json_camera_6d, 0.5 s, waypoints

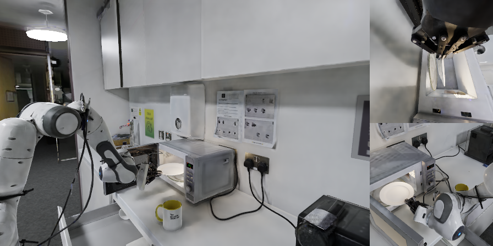R -146 295 1183, 75 16 64, 19 -98 1, 4. Camera 561, 0 -99 -13
{"arm": {"position": [-0.146, 0.295, 1.183], "rotation": [-0.627, -0.113, 0.771, 0.195, -0.981, 0.015], "gripper": 0.004}}

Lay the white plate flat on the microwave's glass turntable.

{"arm": {"position": [-0.079, 0.302, 1.243], "rotation": [-0.639, -0.100, 0.763, 0.244, -0.966, 0.078], "gripper": 0.000}}
